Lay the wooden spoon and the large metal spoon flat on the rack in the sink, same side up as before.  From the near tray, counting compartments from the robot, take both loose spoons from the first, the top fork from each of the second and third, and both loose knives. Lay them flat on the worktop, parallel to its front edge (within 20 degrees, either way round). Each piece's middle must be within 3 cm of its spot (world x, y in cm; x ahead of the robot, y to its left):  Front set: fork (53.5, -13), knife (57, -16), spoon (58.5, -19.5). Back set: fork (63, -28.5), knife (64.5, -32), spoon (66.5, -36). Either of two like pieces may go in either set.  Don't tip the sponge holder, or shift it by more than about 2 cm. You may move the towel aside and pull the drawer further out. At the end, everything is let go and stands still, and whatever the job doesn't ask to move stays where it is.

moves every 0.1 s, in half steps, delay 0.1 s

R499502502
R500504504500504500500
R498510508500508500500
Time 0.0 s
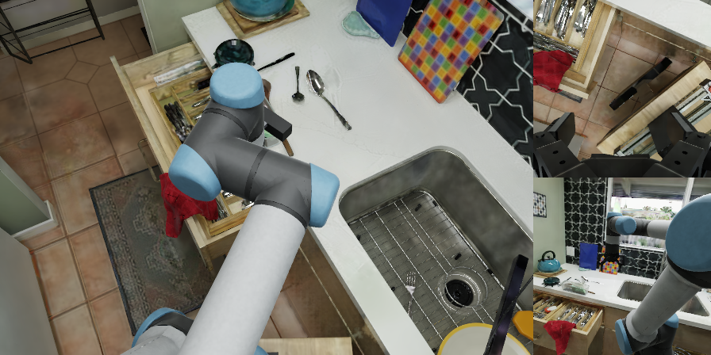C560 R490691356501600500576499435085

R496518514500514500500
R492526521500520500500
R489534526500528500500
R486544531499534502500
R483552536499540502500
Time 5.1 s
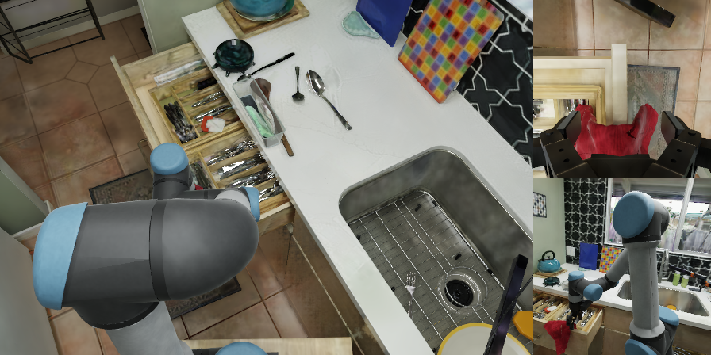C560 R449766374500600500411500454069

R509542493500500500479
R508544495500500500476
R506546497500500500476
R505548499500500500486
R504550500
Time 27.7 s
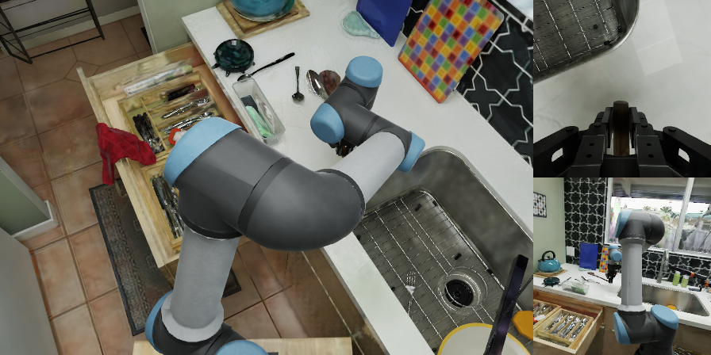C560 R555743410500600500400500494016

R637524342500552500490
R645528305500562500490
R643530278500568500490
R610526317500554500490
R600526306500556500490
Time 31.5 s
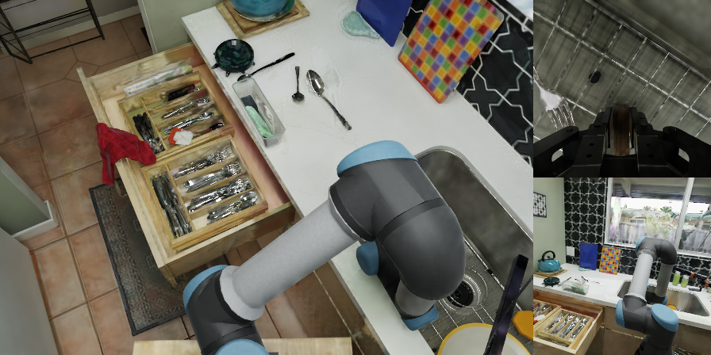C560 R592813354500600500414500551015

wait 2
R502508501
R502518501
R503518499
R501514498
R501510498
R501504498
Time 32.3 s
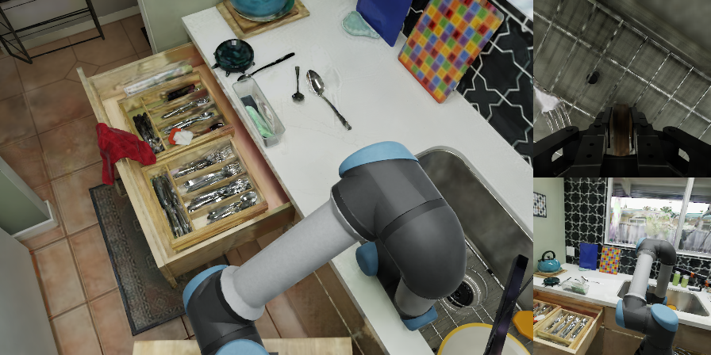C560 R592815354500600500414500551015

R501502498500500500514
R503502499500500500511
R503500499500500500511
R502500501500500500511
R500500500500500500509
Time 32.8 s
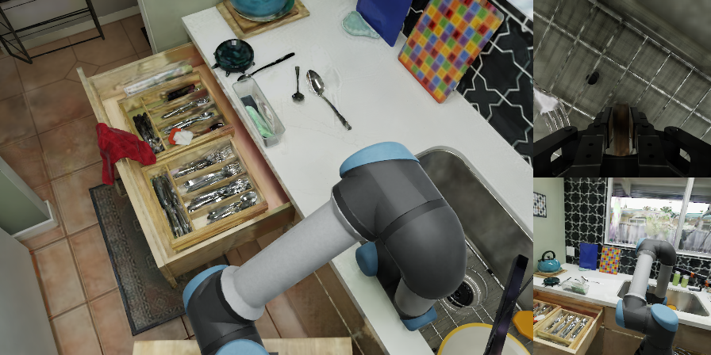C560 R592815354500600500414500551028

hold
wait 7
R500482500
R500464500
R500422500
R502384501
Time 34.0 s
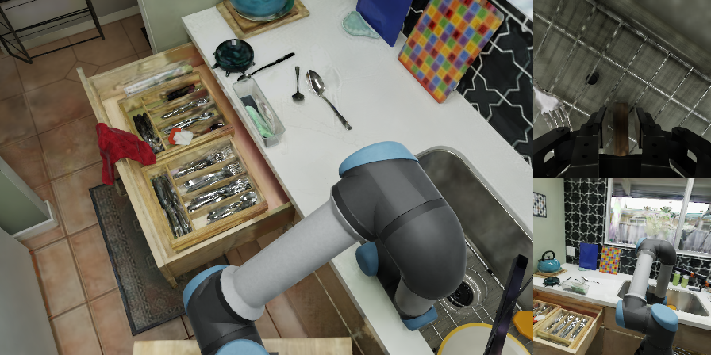C560 R592813354499600500414500551026

R502350501
R503326499
R502358501
R502350501
R500342500
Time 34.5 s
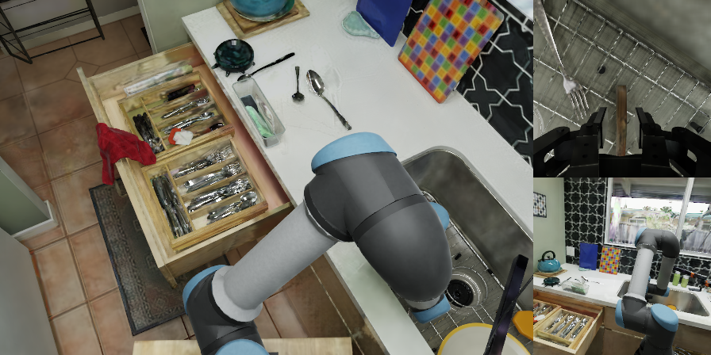C560 R592792354499600500414500551026

R500326500
R500360500
R502350501
R502344501
R503328502
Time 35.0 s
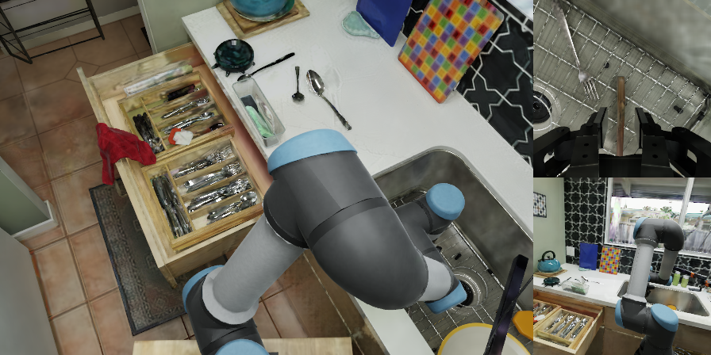C560 R592770354499600500414499551026

R503322502
R502360501
R502362501
R502400501
R502428501
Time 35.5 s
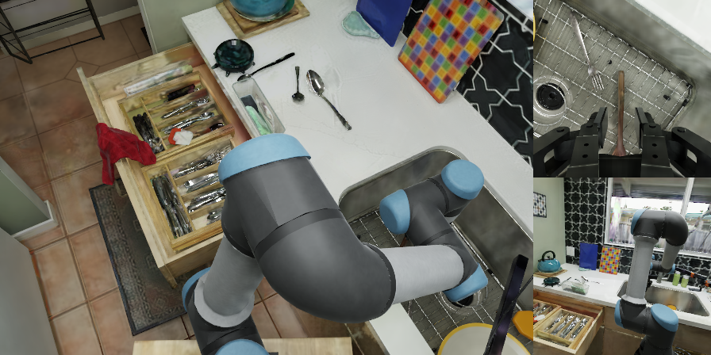C560 R592750354499600500414499551026

R502456501
R502474501
R502484501
R502490501
R502494501
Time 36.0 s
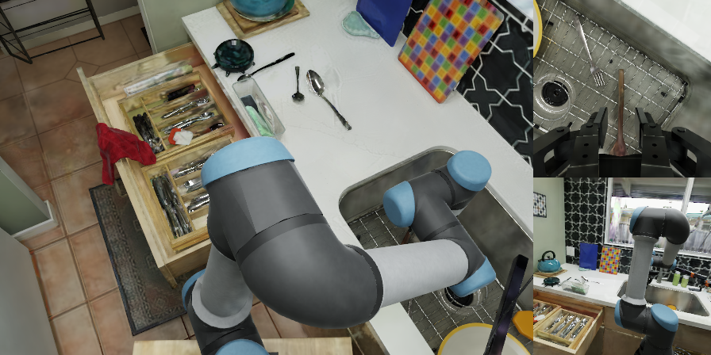C560 R592743354499600500414500551026

hold
hold
hold
hold
hold
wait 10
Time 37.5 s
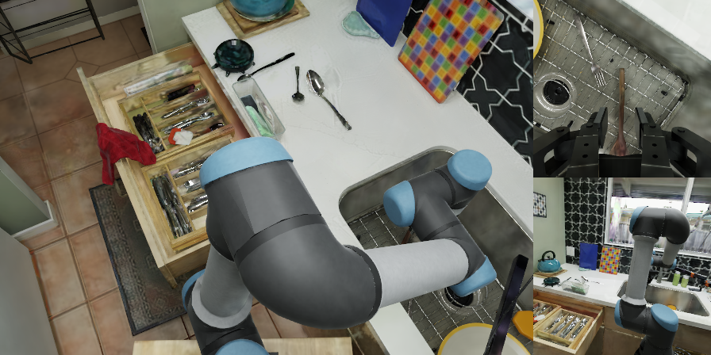C560 R592743354500600500414500551026

hold
R502498508
R510496531500492500500
R518492568500484500500
R524488616500472500500
R527486667500460500500
R521486717500448500500
R506490761500438500500
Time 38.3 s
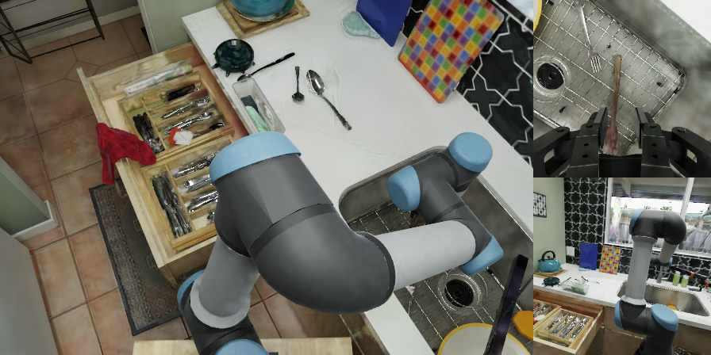C560 R595742369500600500408500540026

R500492713500450500500
R478498738500444500500
R452504762501440498500
R454504712501452498500
R428510741501444498500
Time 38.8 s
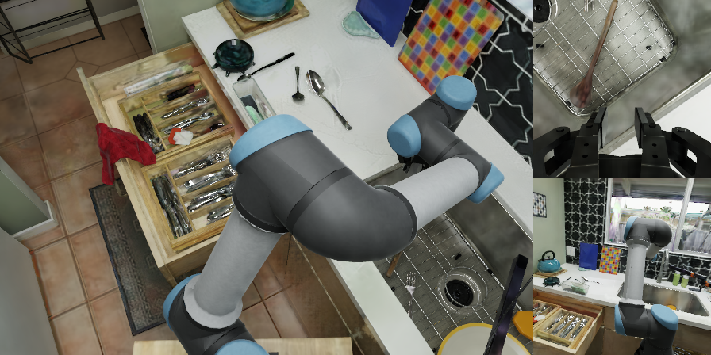C560 R593741406500600500401500511026

R397518757500440500500
R410516707500452500500
R380522724500446500500
R355528726500444500500
R378524679500454500500
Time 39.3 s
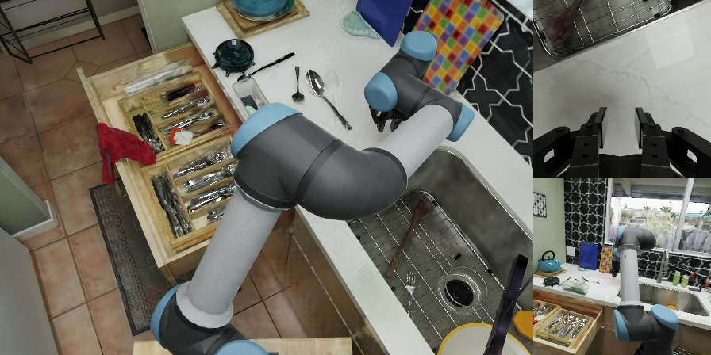C560 R579744440500600500401500484026

R358528681500452500500
R347532670500454500500
R340532661500454500500
R351532639500460500500
R380524606500468500500
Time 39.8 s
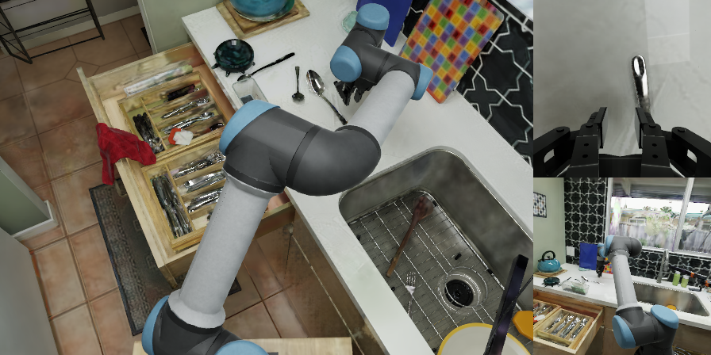C560 R560748464500600500407500462026

R418516568500478500500
R452508539500488500500
R473504521500494500500
R487502511
R492500505
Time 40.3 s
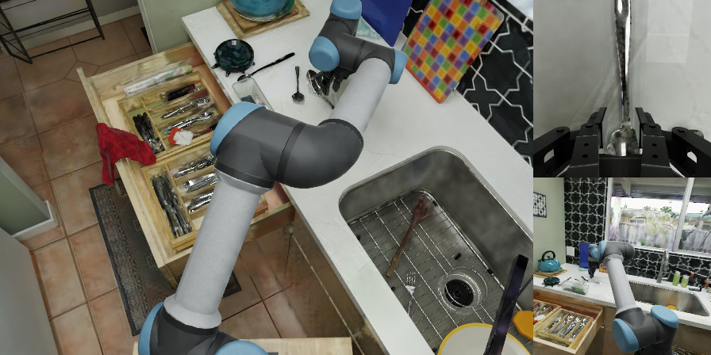C560 R548751474500600500412500452026

R496500502
hold
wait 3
R496510502500498500500
R494522503500494500500
R490532506500492500500
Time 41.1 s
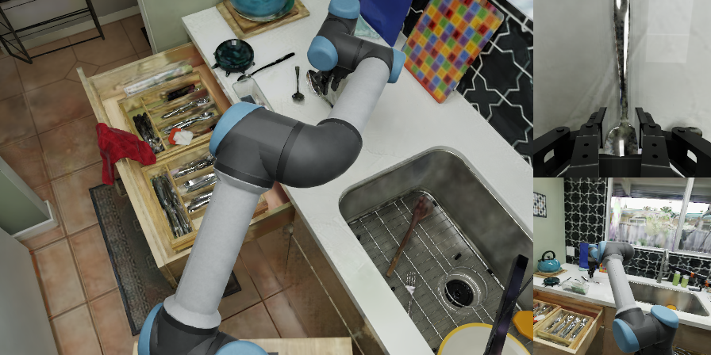C560 R547751475500600500412500452026

R490534506500492500500
R492540502
R495544501
R497536501
R498536499
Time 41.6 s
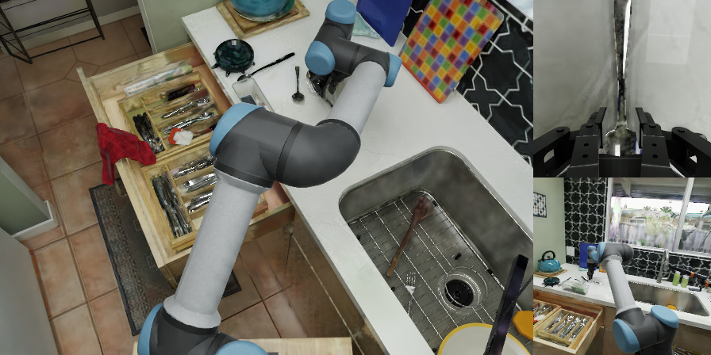C560 R546756475500600500414500449026

R498536499
R499532497
R499526497
R501520498
R501512498
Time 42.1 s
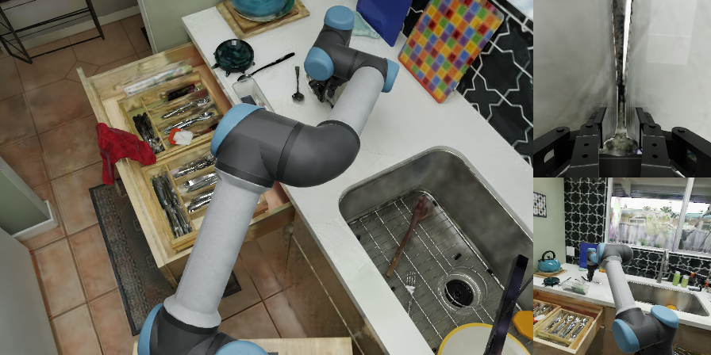C560 R546760475500600500414500449026

R500508500
R501506498
R501504498500500500473
R501504498500500500473
R501502498500500500473
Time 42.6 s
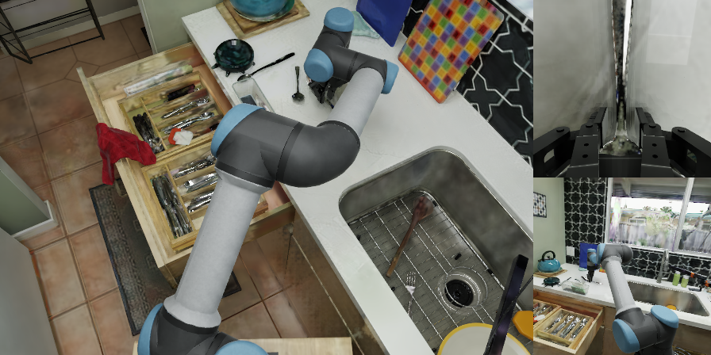C560 R545762475500600500414500449026

hold
R500500500500500500484
R500500500500500500490
R500500500500500500490
R500500500500500500490
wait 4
R500482500
R500464500
R501426498
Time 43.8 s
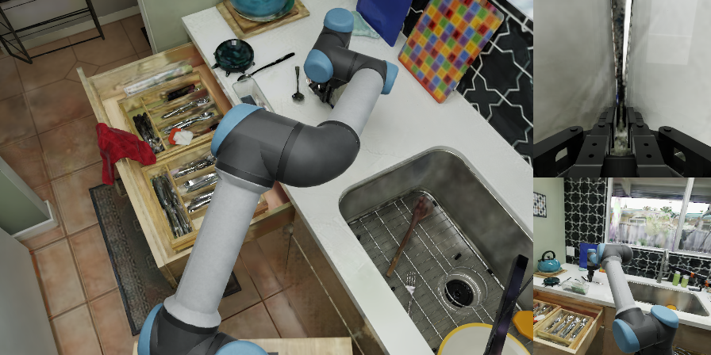C560 R545762475500600499414499449010

R500392500
R502364501
R501348503
R501376503
R501408503
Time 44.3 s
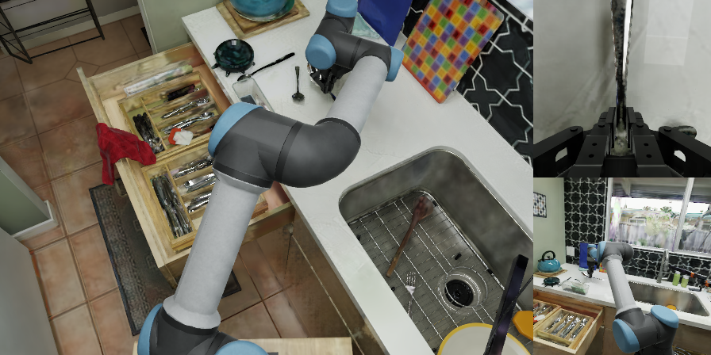C560 R545747475499600499414499449010

R502440501
R502460501
R502474501
R501486503
hold
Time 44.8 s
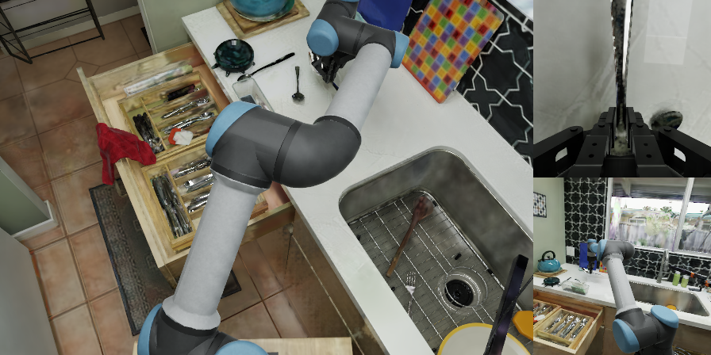C560 R545739475500600499414499449010

R502506501
R500510500
R500510500
R500510500
R500508500
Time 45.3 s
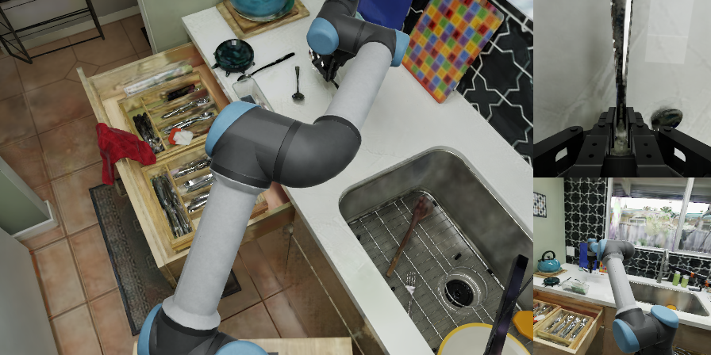C560 R546738476500600500414500449010

R500508500
R499508497
R499508497
R499506497
R500504500
hold
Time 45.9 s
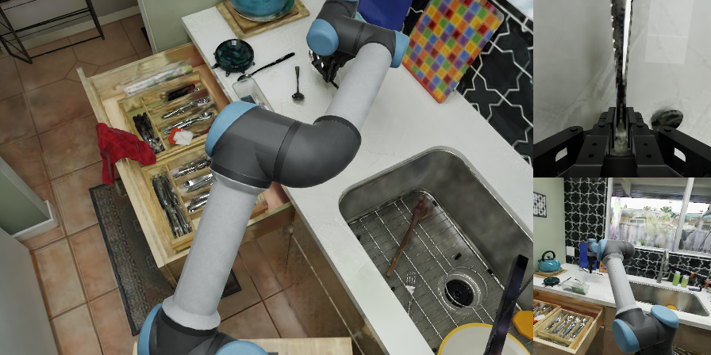C560 R545739475500600500414500449010

hold
R509500493500504500490
R532500477500510500490
R565500448500522500490
R606500411501534498490
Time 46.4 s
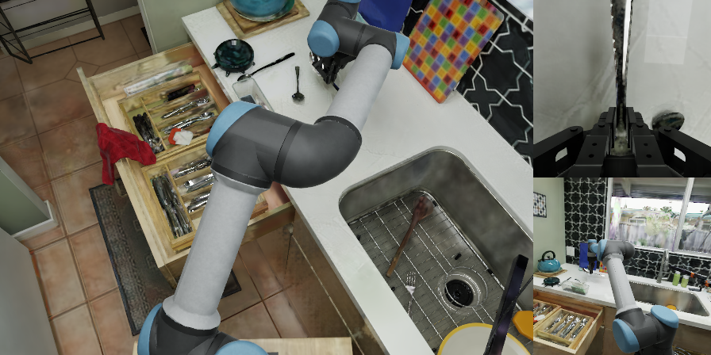C560 R547741474500600499413499451010

R641500372501548498490
R666502329501560498490
R678506289501570498490
R638502326501556498490
R631506301501562498490
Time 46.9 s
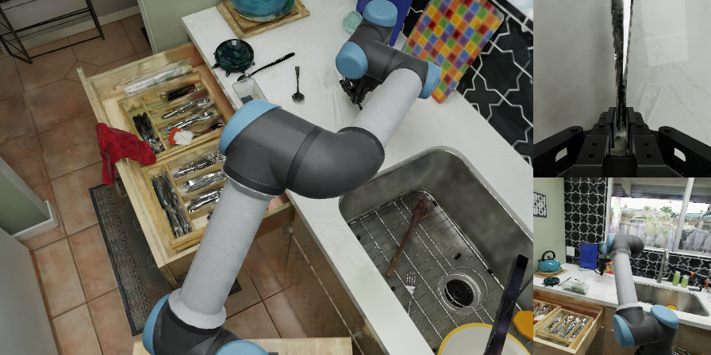C560 R570743451499600499403499477010

R621510279501566498490
R592506320501552498490
R585512292501558498490
R572516275501562498490
R560520257501566498490
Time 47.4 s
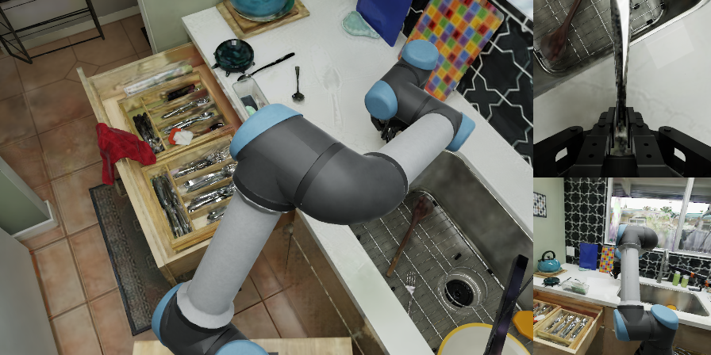C560 R584745425499600499400499504010

R543522254501568498490
R526522271502562497490
R512518307502554497490
R501512357501540498490
R499504407501526498490
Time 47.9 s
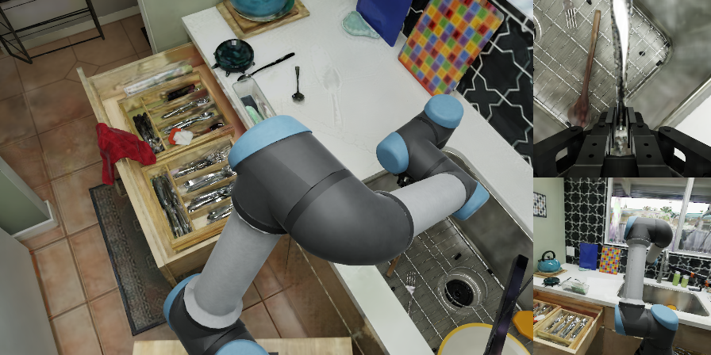C560 R590750388499600499407500538010

R499498446501514498490
R500496472501508498490
R500494488
R500492496
R501492498
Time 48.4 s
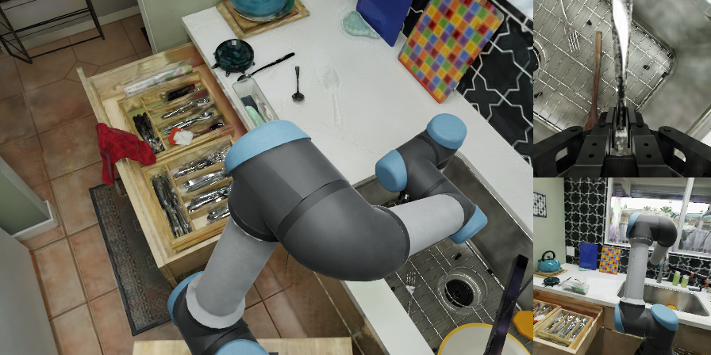C560 R590751381499600499410500543010

R503492499
R503494499
R502496501
hold
hold
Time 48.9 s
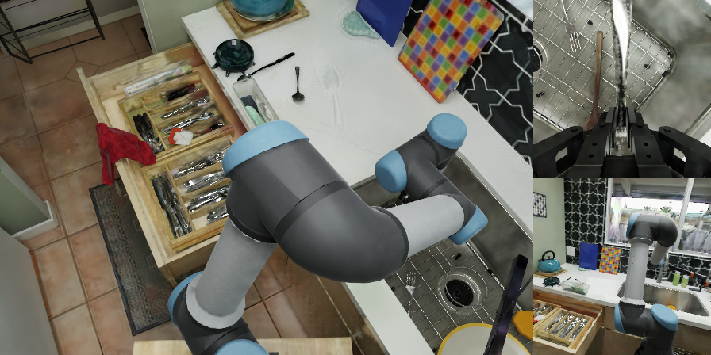C560 R590750381500600500410500544010

hold
R503518502
R511564509
R520630514
R523704516
R518766513
R509724508
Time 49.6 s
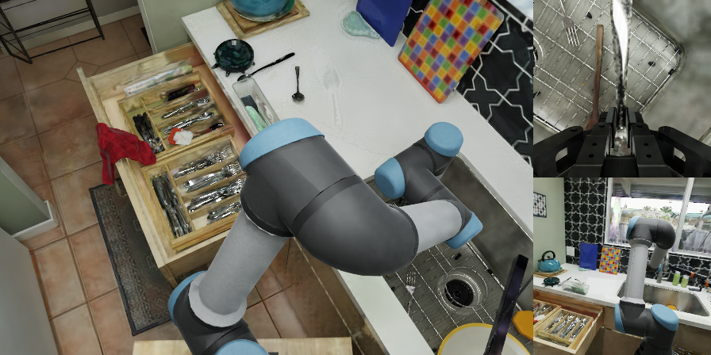C560 R593766383500600500410500544010

R497744498
R481744489
R473738482
R470700480
R475642483
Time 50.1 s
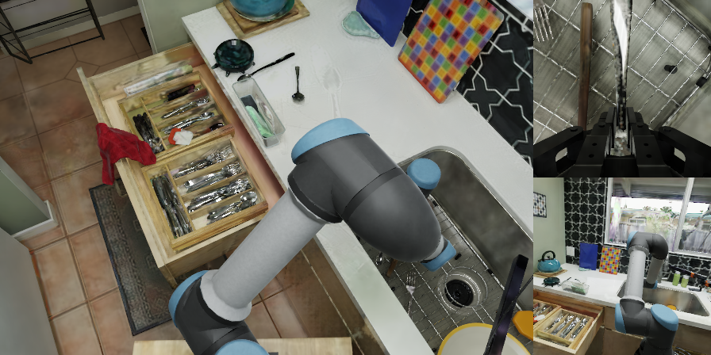C560 R593801383501600500410500544010

R479588488
R486550492
R490528494
R491518495
R493512496
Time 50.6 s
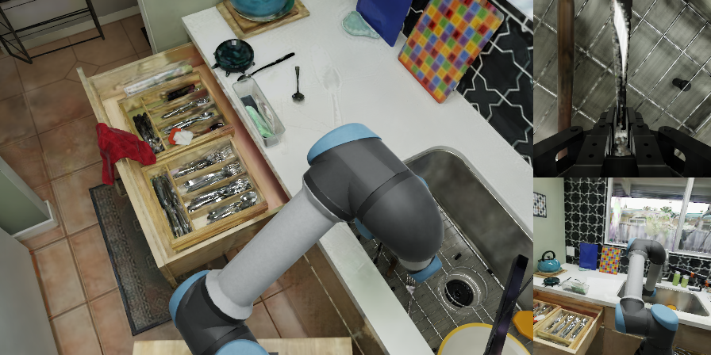C560 R591811382500600500410500544010

R495510497
R497506498
hold
hold
hold
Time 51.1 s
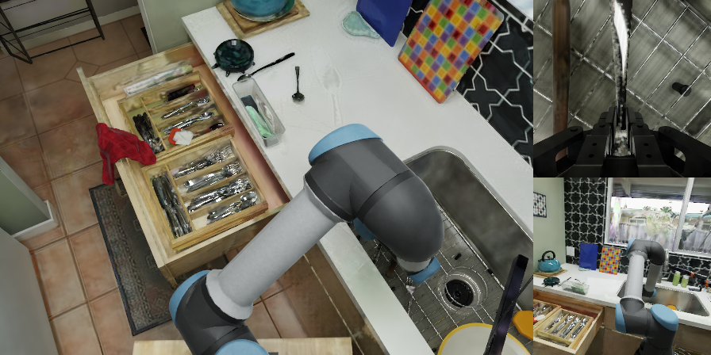C560 R590813381500600500410500544010

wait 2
R500508500
R500518500
R500518500
R502514501
R502508501
R503504502
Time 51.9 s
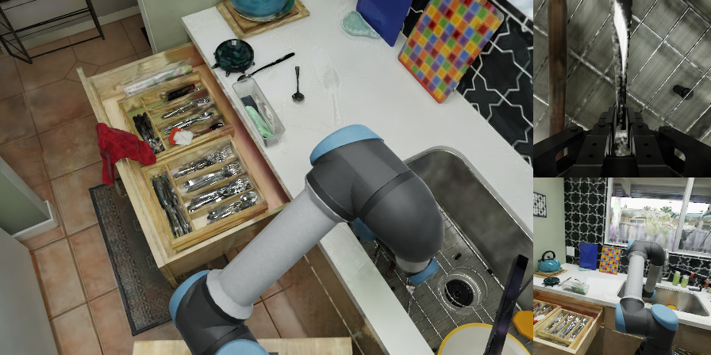C560 R590815381500600500410500544010

R503502502500500500514
R503500502501500498514
R503500502501500498514
R502500501500500500514
R500500500500500500510
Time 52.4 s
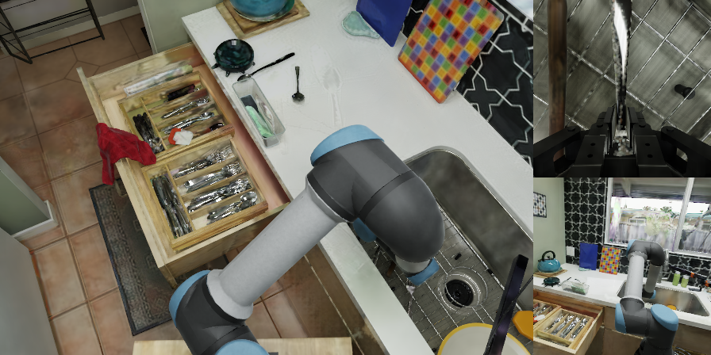C560 R590815381500600500410500544024

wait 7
R500482500
R500464500
R500422500
R502384501
R502348501501500498492
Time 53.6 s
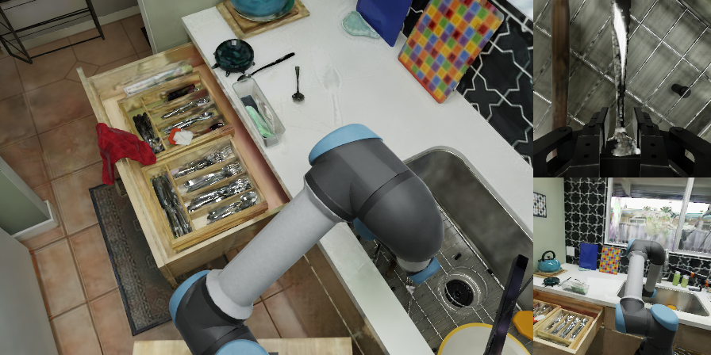C560 R590811381499600499410500544023

R503324502501500498492
R502358501501500498492
R502350501
R502342501
R502326501
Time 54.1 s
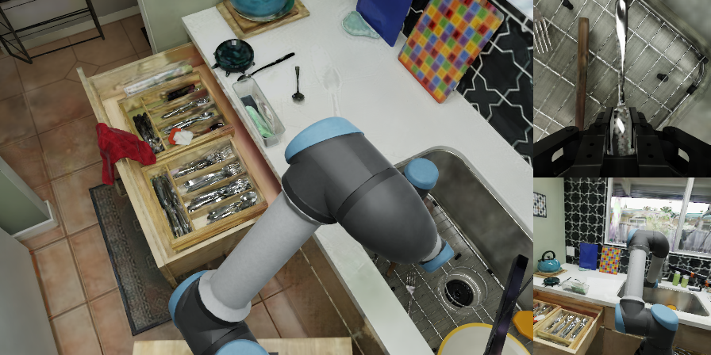C560 R590788381500600499410500544015

R502358501
R502350501
R502344501
R502328501
R503320502
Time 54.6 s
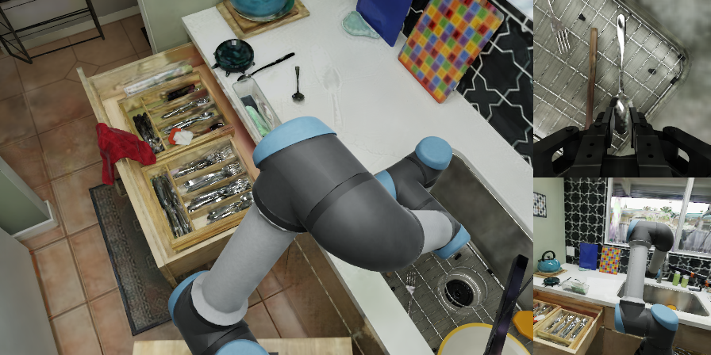C560 R590765381499600499410500544015

R502358504
R502360504
R502400501
R502428501
R502454501
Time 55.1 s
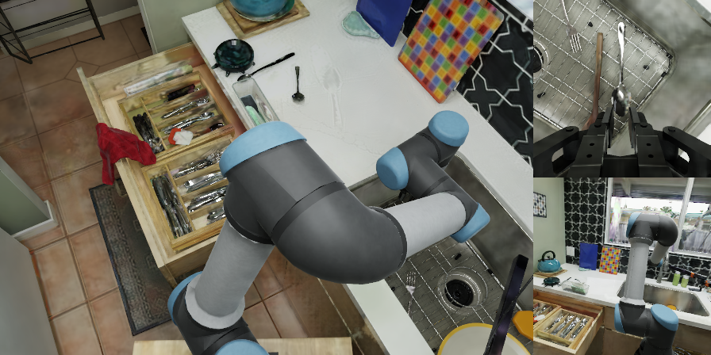C560 R590746381499600499410500544015

R503472502
R503482502
R503488502
R503490502
R502494501
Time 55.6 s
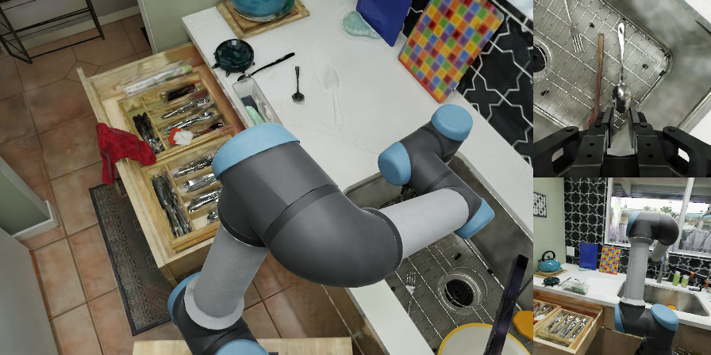C560 R590743381500600500410500544015

hold
hold
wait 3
R495504504
R480508514500504500500
R457512530500508500500
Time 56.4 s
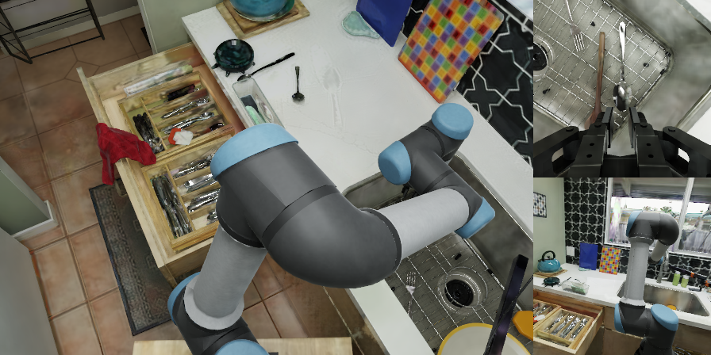C560 R590742381500600500410500544015

R428520548499512502500
R397528565499518502500
R365534579499522502500
R335542586499528502500
R307546591499532502500
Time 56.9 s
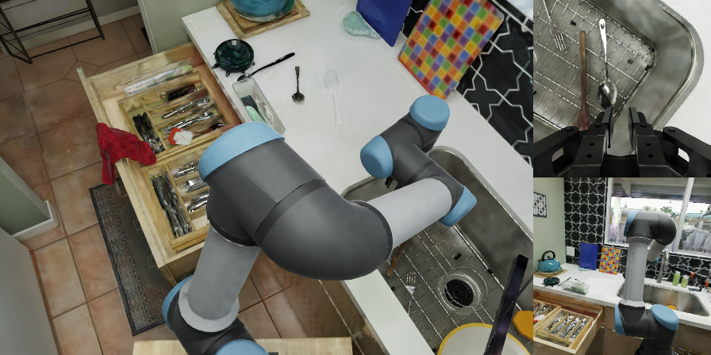C560 R579744389501600500413500550015

R285550589499534502500
R265554584499536502500
R314544560499528502500
R303546551499530502500
R293546540499532502500
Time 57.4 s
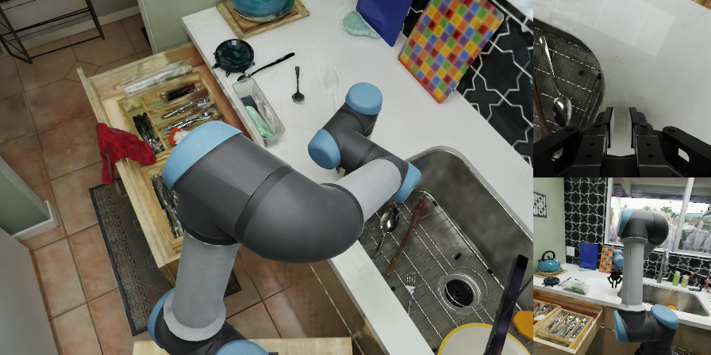C560 R546751403500600500424500565015

R269550533499536502500
R254552524499538502500
R247552511499538502500
R253550498499538502500
R267548486499536502500
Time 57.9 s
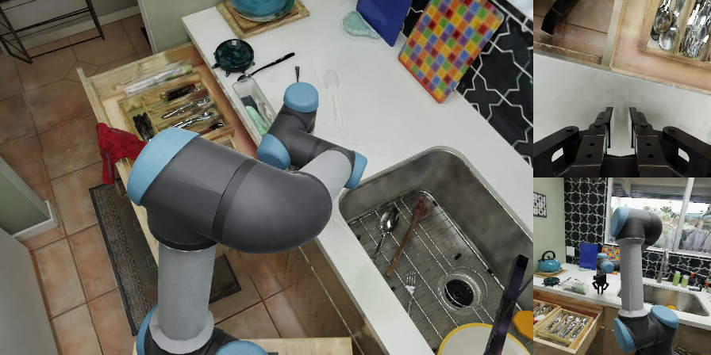C560 R512757408500600500437500578015

R285544475499534502500
R309540469499530502500
R338536467499526502500
R370530468499520502500
R406524475499516502500
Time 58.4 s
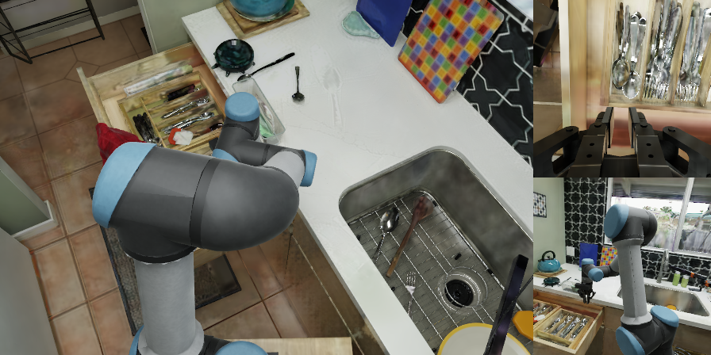C560 R483762405500600501451500587015

R439518481497510501500
R463514488497506501500
R480510491
R488508493
R494508494
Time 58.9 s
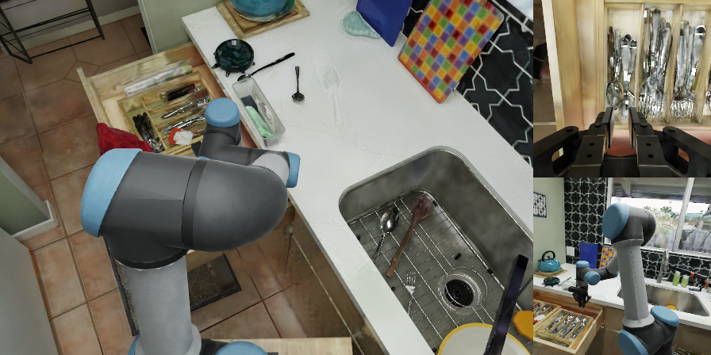C560 R476763403500600501454500589015

R496508495
R496508495
R498506496
R499504497
hold
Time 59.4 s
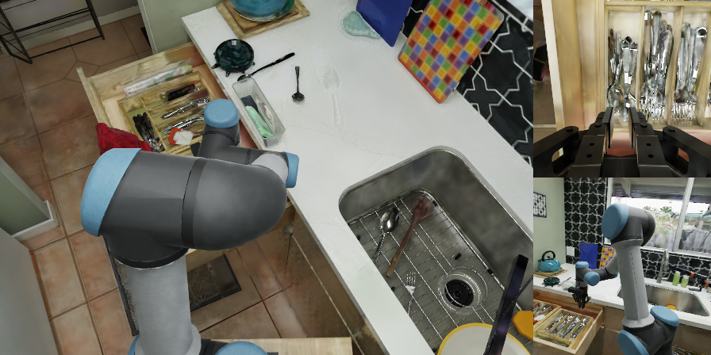C560 R475764402500600500454500589015

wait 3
R501508503
R499536509505500503500
R501574514509498505500
R500616516514498508500
R498648515517496507500
